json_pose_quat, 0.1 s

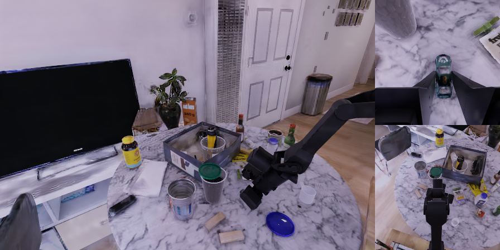R 390 99 30, 50 0 -87, 0 -100 0, 24. Camera 171 609 582, 66 -62 -43, -70 -71 -5
{"arm": {"position": [0.390, 0.099, 0.030], "rotation": [0.001, 0.966, 0.000, 0.259], "gripper": 0.024}}

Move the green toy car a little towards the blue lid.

{"arm": {"position": [0.390, 0.099, 0.021], "rotation": [0.004, 0.966, -0.004, 0.257], "gripper": 0.019}}
